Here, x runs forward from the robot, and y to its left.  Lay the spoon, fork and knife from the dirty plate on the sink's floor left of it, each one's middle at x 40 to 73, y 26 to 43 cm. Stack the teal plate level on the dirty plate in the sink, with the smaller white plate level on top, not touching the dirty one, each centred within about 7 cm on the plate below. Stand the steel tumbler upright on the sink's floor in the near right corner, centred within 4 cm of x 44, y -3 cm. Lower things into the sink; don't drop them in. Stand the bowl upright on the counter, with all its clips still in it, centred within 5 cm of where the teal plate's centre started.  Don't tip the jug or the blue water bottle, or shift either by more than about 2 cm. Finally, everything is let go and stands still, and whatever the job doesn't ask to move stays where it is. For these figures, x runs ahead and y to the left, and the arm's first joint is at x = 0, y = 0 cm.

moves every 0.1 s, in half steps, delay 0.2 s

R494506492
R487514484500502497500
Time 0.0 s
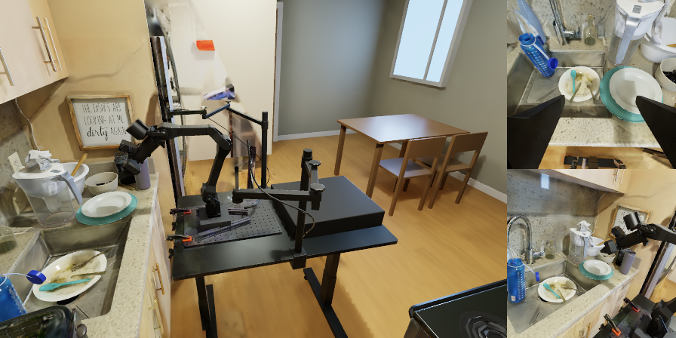C527 R362628493426564480474499596087

R474534465500506494500
R465550452501508493500
R455574439501510490500
R453590435500512487500
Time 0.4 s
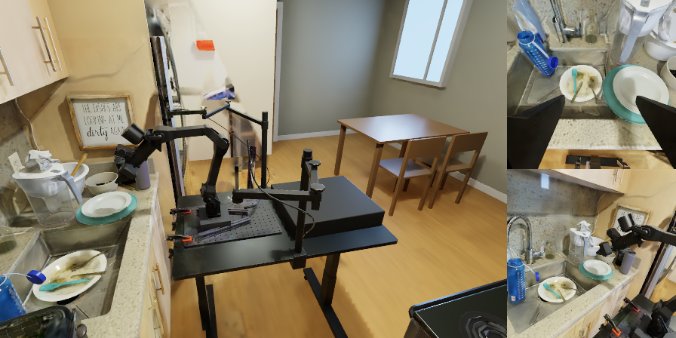C527 R359632488427566482475500597087

R453602437499514486484
R458604438499514486484
R458608444500514487483
R460610445502512486492
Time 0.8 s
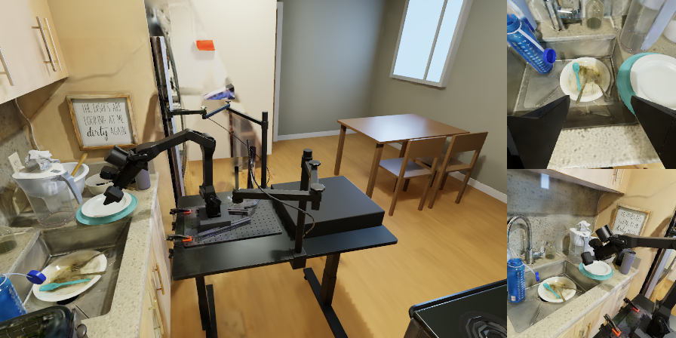C527 R350651475432573487483501599069

R459612450500512487479
R462612452500512487495
R462616458500512487486
R462614461500512487500
